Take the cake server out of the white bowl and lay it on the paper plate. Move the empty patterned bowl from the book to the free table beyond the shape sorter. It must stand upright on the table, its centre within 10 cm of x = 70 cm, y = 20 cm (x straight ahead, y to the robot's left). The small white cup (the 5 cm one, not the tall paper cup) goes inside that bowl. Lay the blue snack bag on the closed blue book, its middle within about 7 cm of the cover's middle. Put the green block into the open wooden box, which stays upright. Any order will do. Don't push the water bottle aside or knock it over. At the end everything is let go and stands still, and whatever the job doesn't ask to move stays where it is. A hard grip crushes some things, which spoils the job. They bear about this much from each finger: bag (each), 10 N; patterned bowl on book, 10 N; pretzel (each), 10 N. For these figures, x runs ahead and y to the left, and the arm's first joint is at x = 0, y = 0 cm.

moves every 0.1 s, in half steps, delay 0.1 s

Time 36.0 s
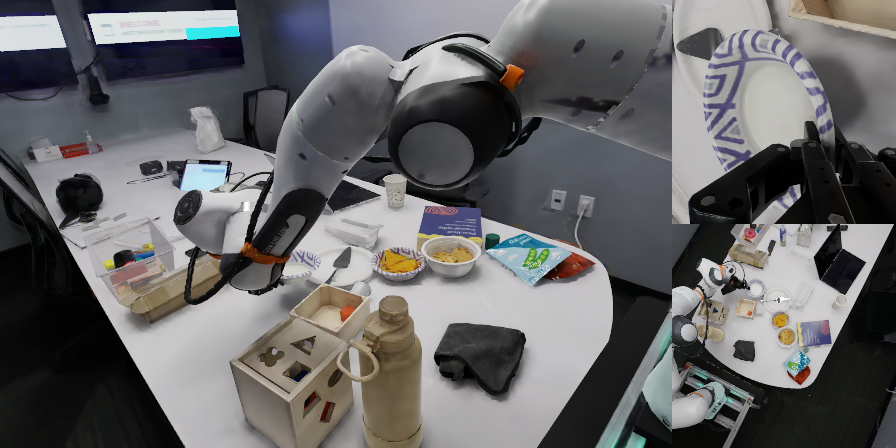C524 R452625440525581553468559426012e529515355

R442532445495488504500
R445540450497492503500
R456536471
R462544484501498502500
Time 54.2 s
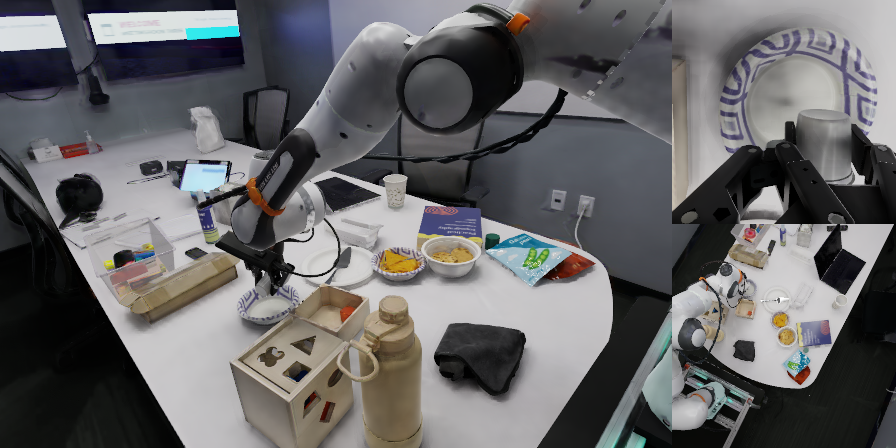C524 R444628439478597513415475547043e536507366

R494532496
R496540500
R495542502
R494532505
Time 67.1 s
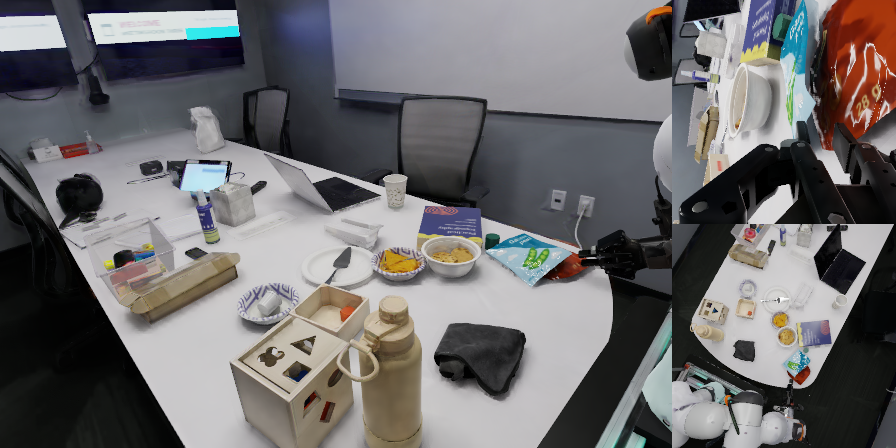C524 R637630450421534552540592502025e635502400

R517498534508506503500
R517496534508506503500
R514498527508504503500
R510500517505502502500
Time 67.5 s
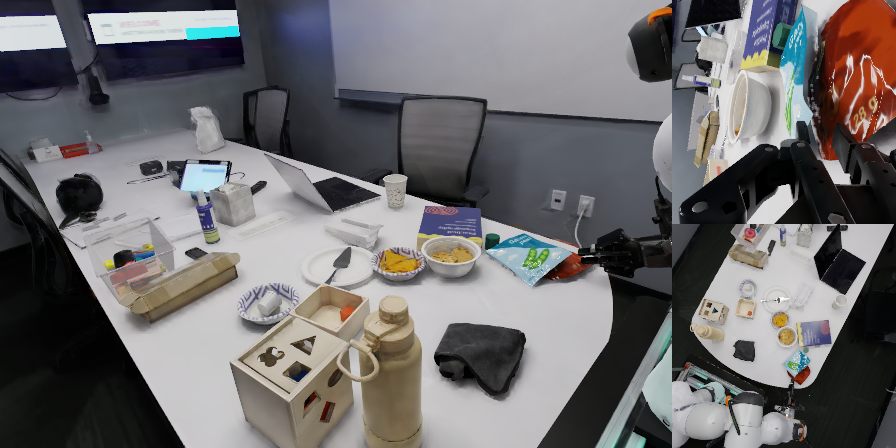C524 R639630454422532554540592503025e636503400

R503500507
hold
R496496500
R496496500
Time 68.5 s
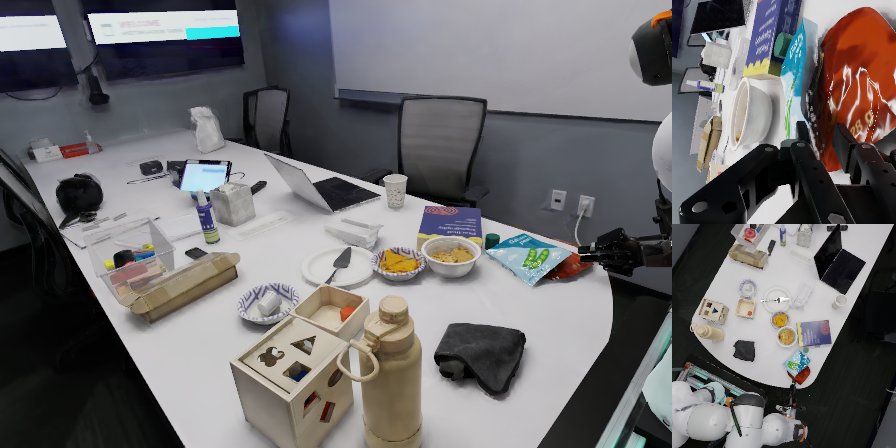C524 R639630455422530555539592505025e637505400

R468506521
R471508518
R477508512496500495500
R483508510496502495500
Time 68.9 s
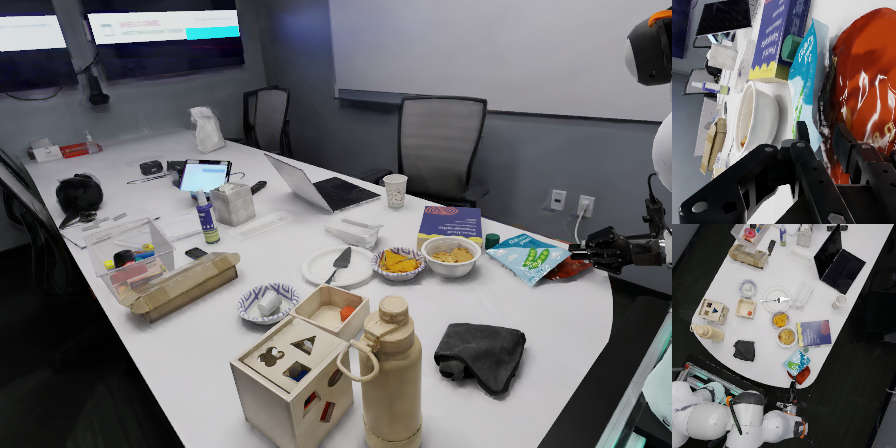C524 R634630458421528555537593506025e636505401

R484508509496502495500
R484506509496502495500
R482506508496502495500
R485504505493500494500
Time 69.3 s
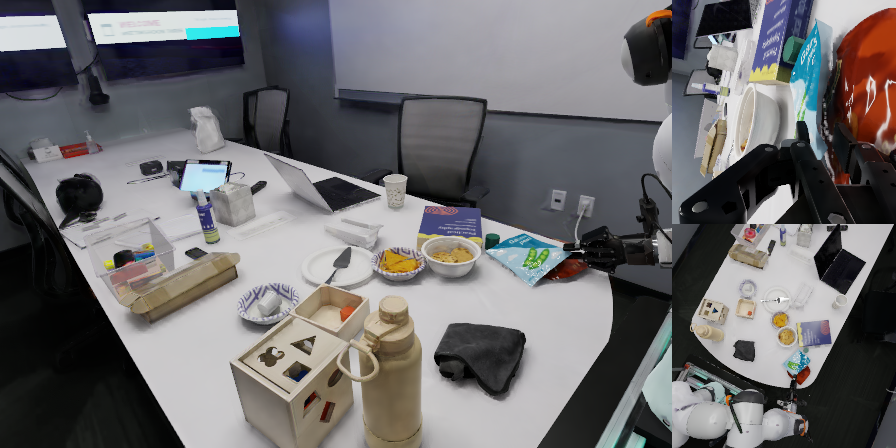C524 R632630460421528555537593506025e635505401

R488504503493500494500
R492504501495502494500
R494502501496502495500
R496500500496502495500
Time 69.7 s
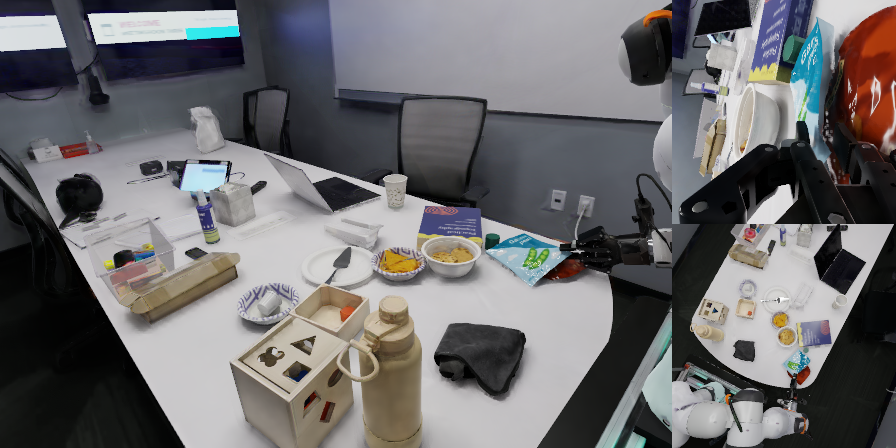C524 R631631461421528555537593506025e634505402

R497500497496502495500
R497500497496502495500
R497500497496502495500
R495500498496500495500
R495496498
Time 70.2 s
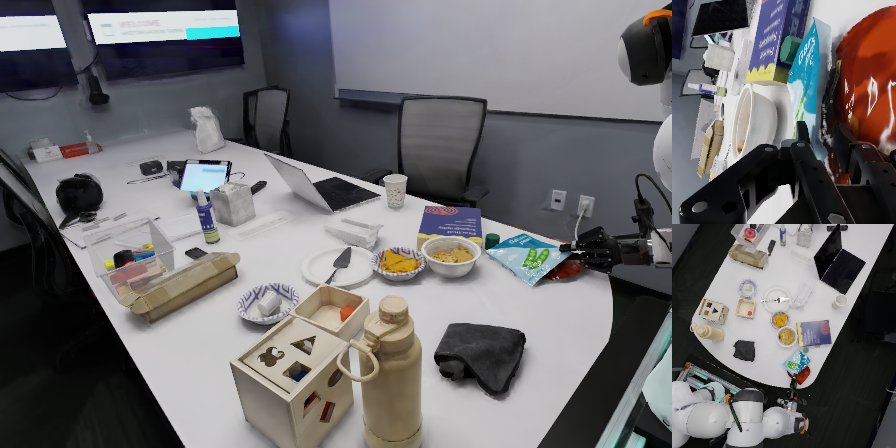C524 R631631461422529555538592505025e634505402

R497496497
R499496498
hold
hold
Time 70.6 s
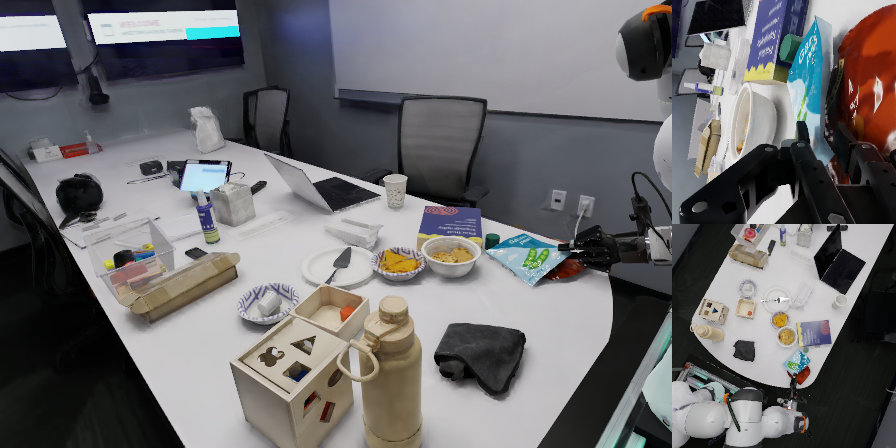C524 R630631461422531555539592504025e633503402

hold
hold
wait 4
R502500499500500500488
R500500500500500500488
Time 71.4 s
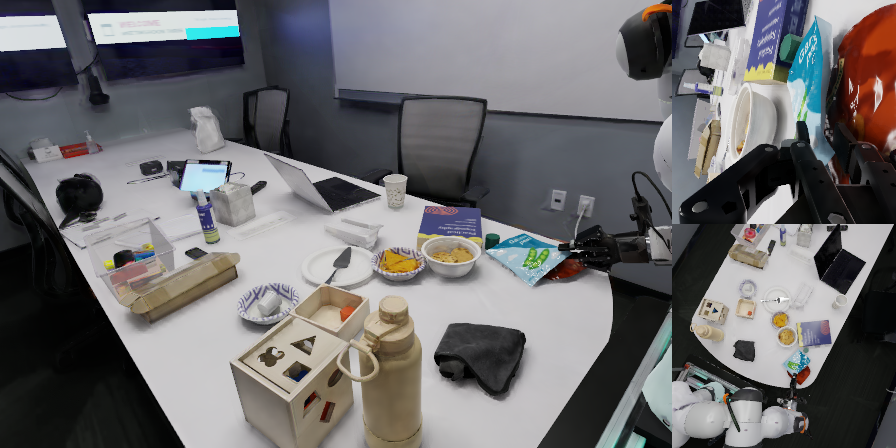C524 R630631461422531555539592504024e633503401

R499500498500500500479
R499500498500500500488
R499500498500500500489
hold
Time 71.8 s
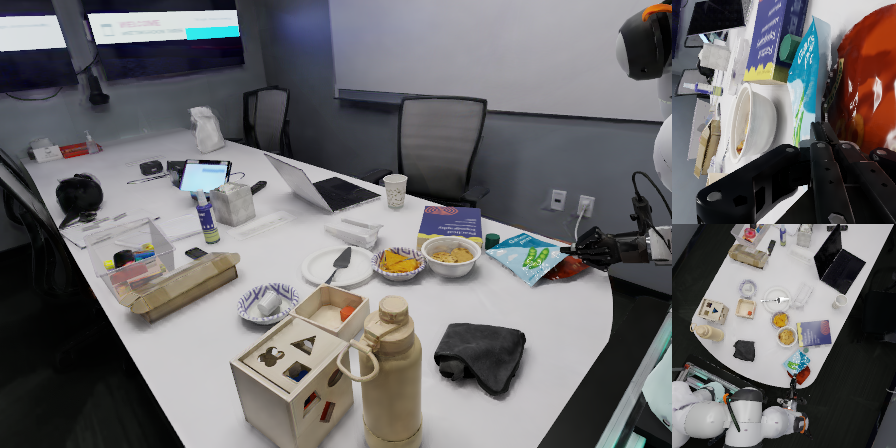C524 R630631461422531555539592504002e633503401

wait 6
R498486501
R498474501
R494448505
R488424508
R477404512
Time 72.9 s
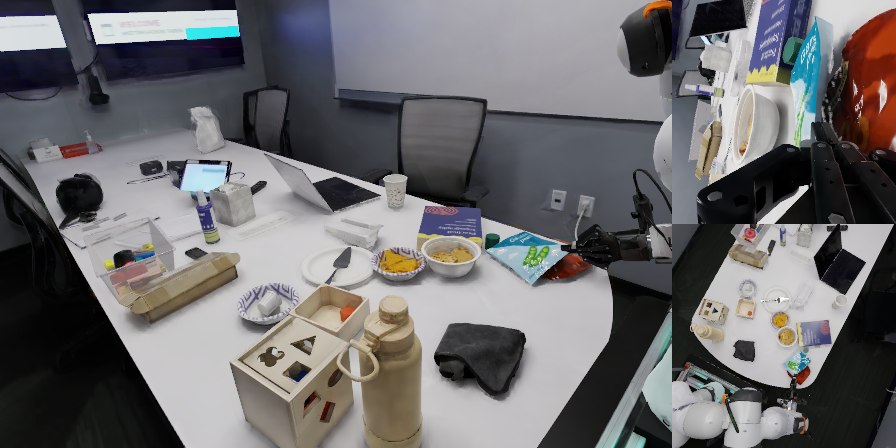C524 R630628461423531556539592504002e632500401

R467394515
R461404515
R460416514
R469446505
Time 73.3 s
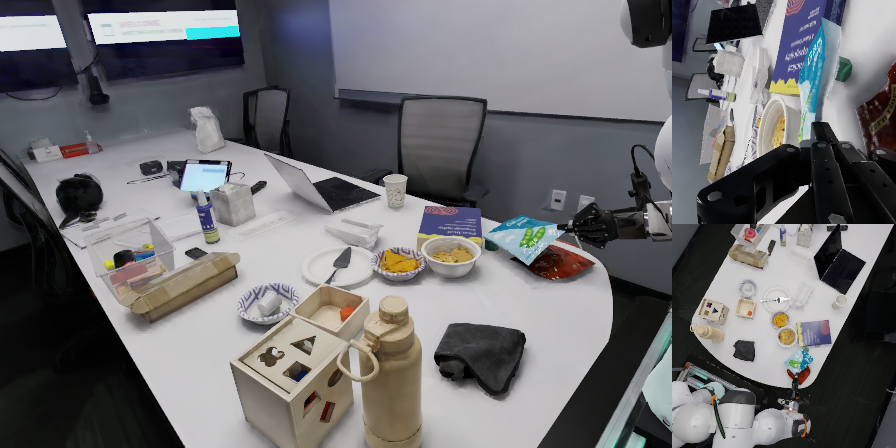C524 R627615465423530556539592505002e629491398

R481470497
R492488493
R497498493
R498498495
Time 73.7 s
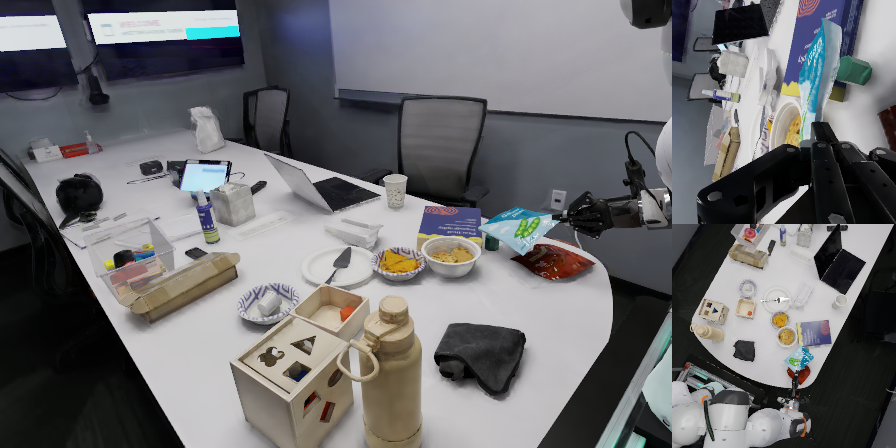C524 R624610465423530556539592504002e626485395

hold
R497496503
R497498503
hold
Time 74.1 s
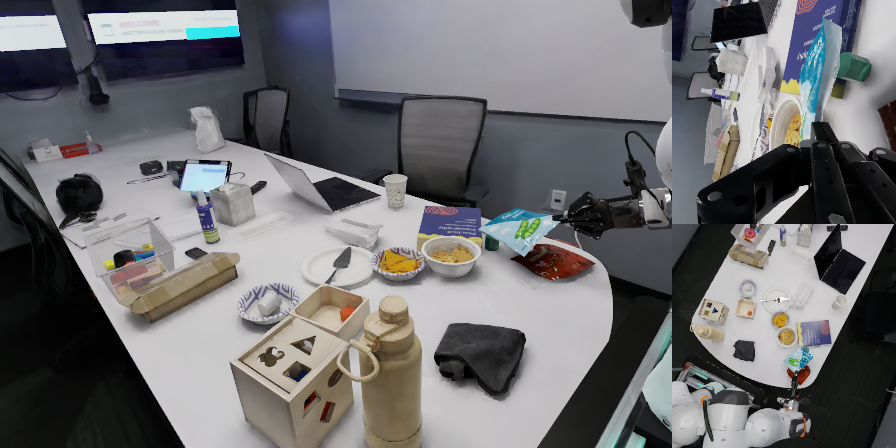C524 R624609465423531555539592504002e626484395

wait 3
R493492508
R482484515
R466472531
R452464546
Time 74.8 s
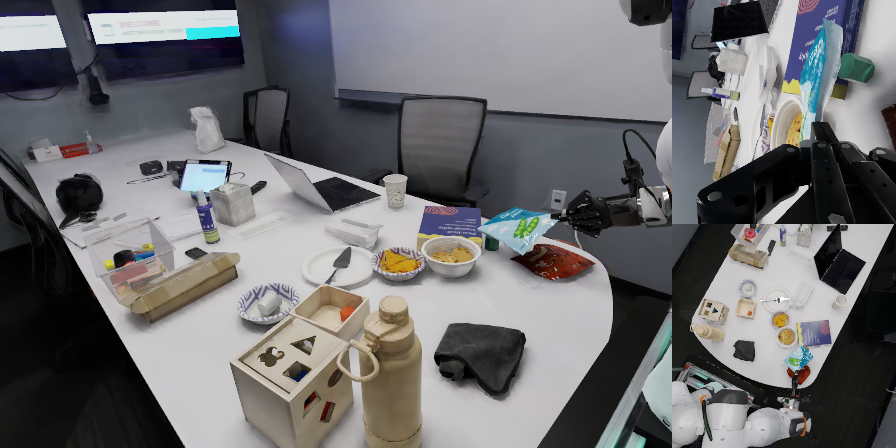C524 R623608466422531555539592504002e625484395

R445468564501500502498
R447476577502502504498
R451488586501502506498
R459498593501500508498
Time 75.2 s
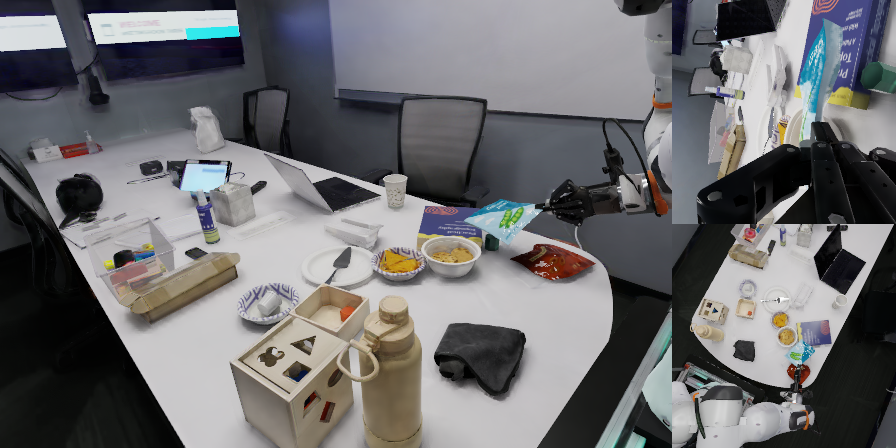C524 R614603474421531552539592504002e621481395

R463506598502500510498
R466514601502498510498
R467522603502498510498
R465526603500498511498
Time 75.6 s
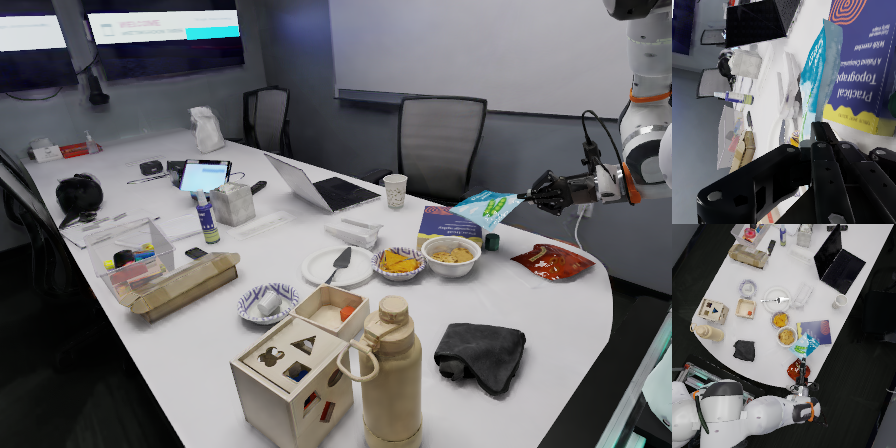C524 R608601484419529551536593504002e619483396

R464528604500498511498
R462528605500496511498
R460526606503496512498
R461526608503496512498
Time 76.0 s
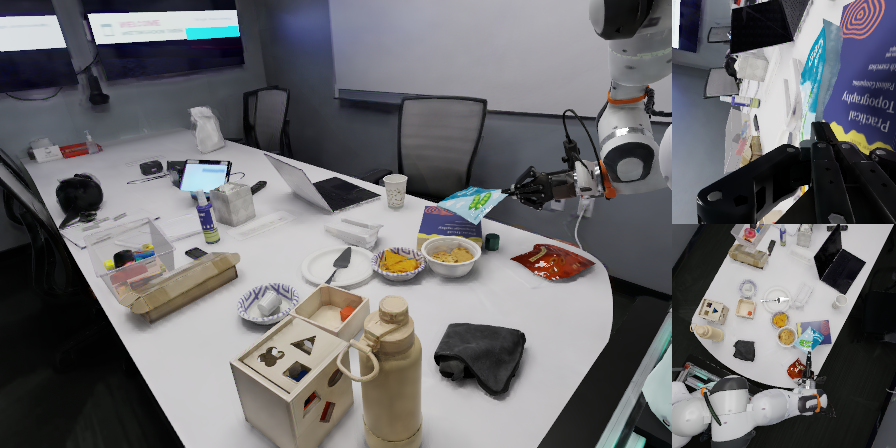C524 R603601496416527548533594505002e618490400

R462528605503498512498
R462532605501498513498
R464546600501498513498
R468560594501498513498
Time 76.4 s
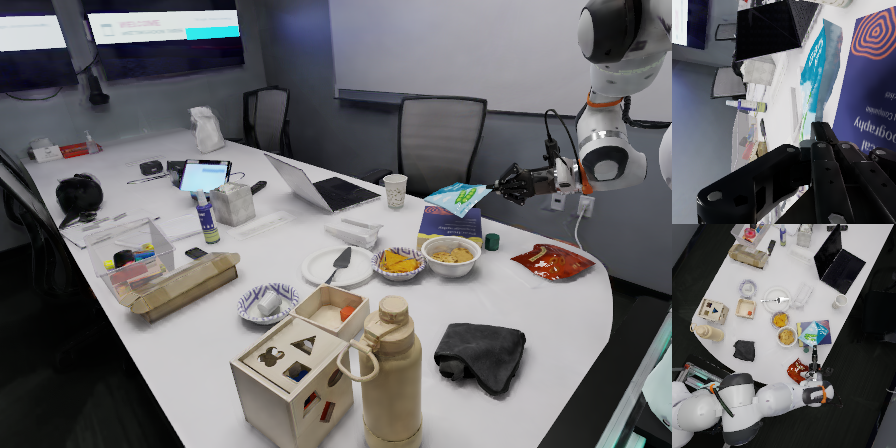C524 R597602508414524546529595505002e618499404

R476578574503498512498
R484584558502500510498
R492578545504500509498
R499566536504502509498
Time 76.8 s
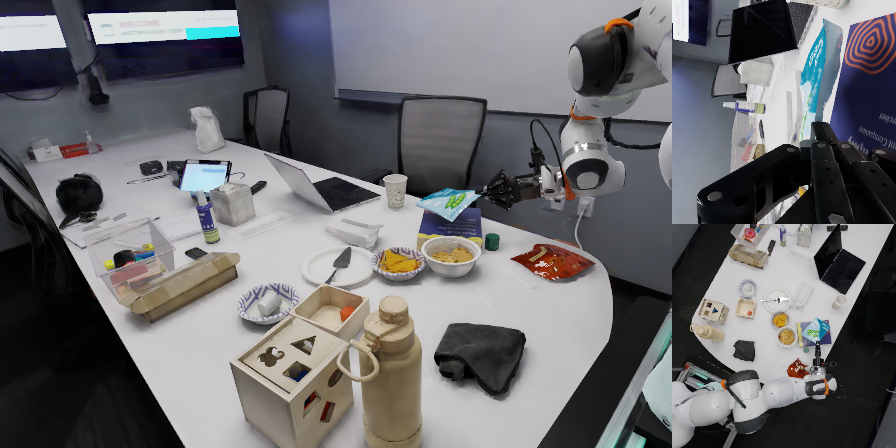C524 R592612517413523543528596505002e618513408

R501552530504504509498
R503540527505504511498
R506530524505504511498
R507526521505506511498
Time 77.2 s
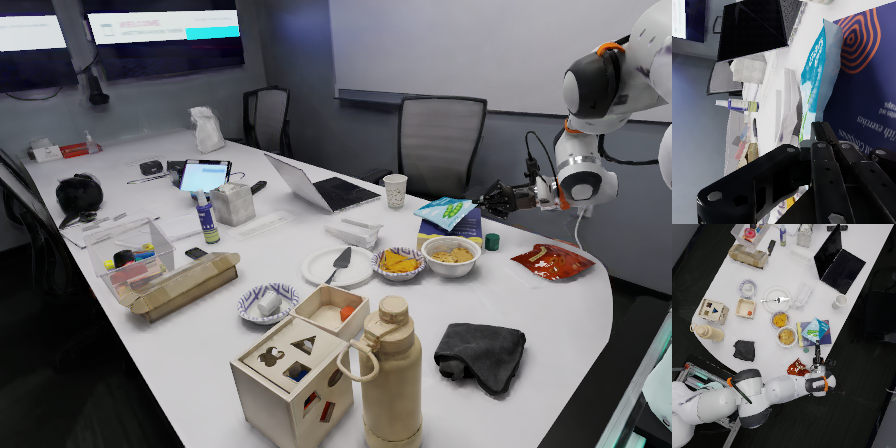C524 R591618518412523542528596505002e618520409

R506524519504506509498
R506522517504506509498
R505522515504506509498
R505522515504506509498
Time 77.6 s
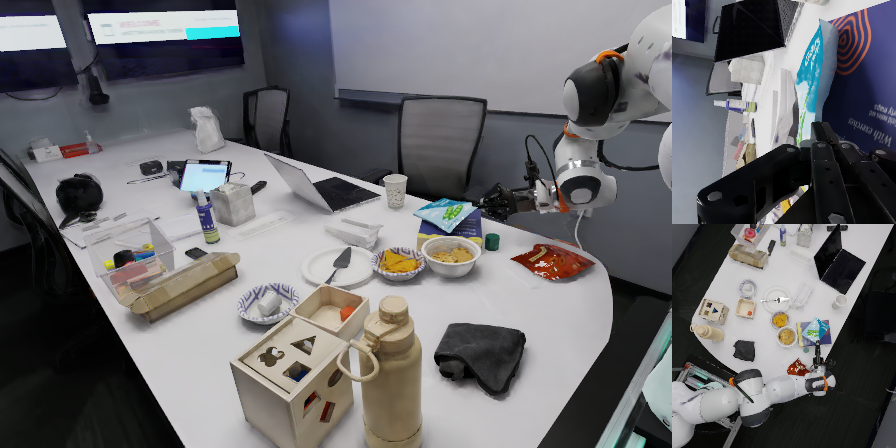C524 R592620518412523542527596505002e619523409

R505520515504506509498
R505518515504506509498
R505516515504506509498
R505512515504506509498
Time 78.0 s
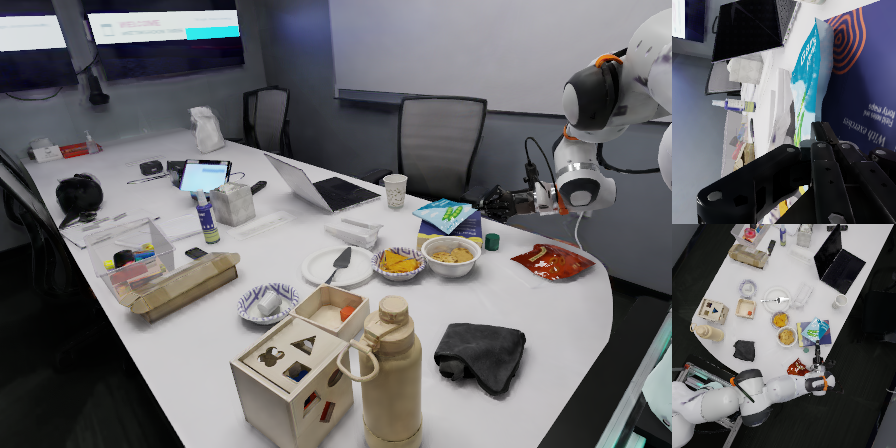C524 R592622519412523542527596505002e619524409

R505512515504506509498
R507510515504506509498
R506510513504506509498
R505510511503504507498
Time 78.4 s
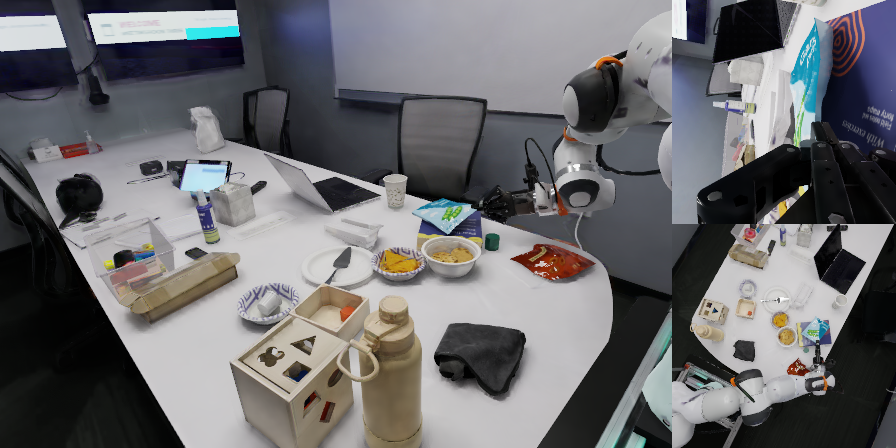C524 R592622520412521543526596505002e619526409

R503508507504502505498
R502502504
hold
R497494499
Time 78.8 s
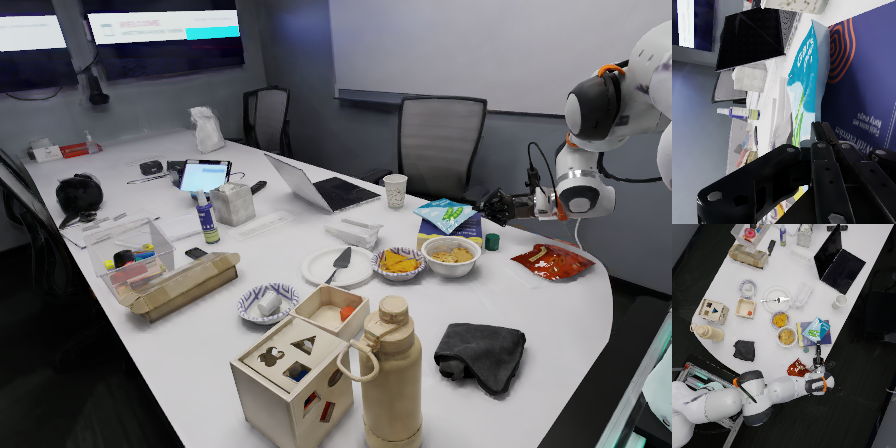C524 R593624521413519545524597506002e621529408

R497494497
R496496495
R497498493
R498498495
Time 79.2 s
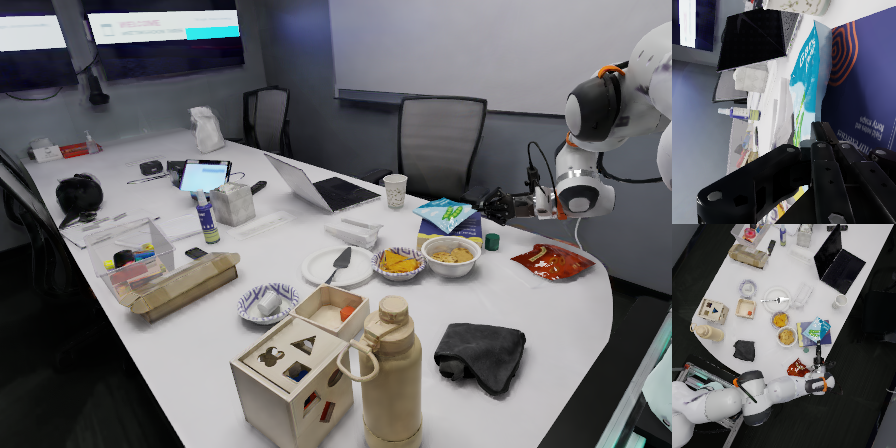C524 R593623521413518545524597507002e621529408

R498500495
R499500494
R500500496
R500502496
R500502496
R500502496
R500502496
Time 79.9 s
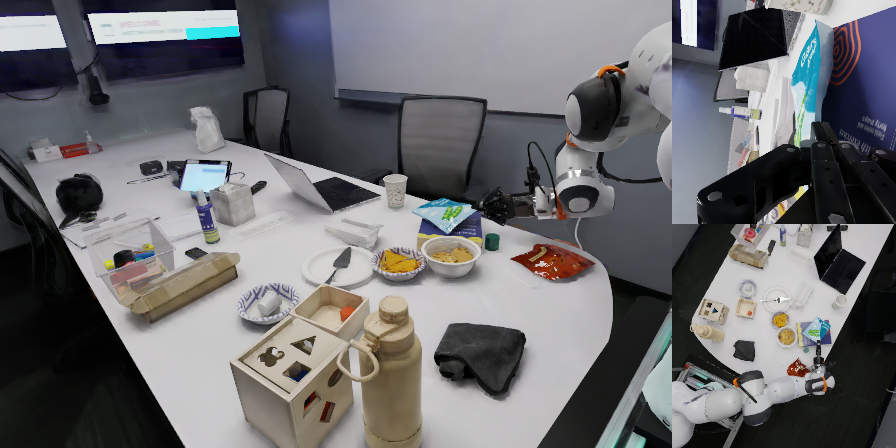C524 R592623521412518545524597507002e621529408

R500500496
hold
hold
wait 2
R499498498498500501524
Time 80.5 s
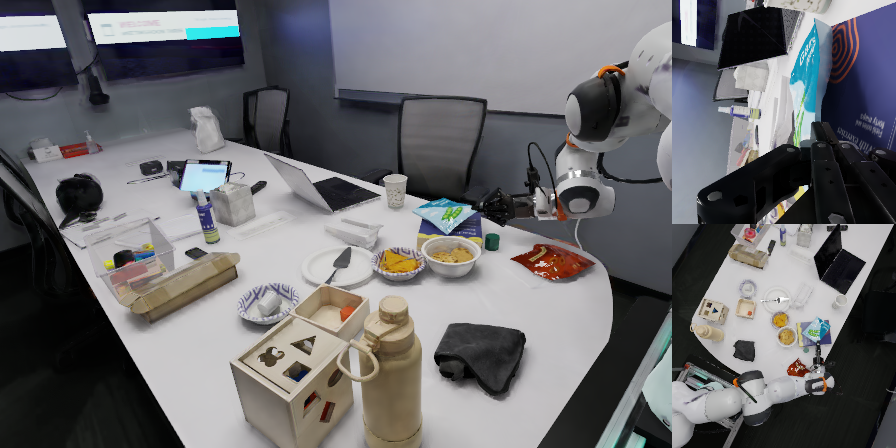C524 R592624521412518545524597507002e621529408

R499498498498500501524
R500498500498500501521
R500498500500500500511
hold
